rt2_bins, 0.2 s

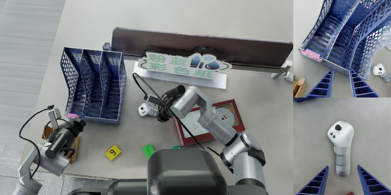R 413 -9 68, 15 40 -91, 93 -37 0, 55. L 358 333 189, 72 -12 -69, 25 -88 41, 31. Camera 71 49 1255, 33 0 -94, -2 -100 0

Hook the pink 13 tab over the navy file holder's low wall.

0 127 129 128 128 128 128 117 137 134 123 117 165 159 181
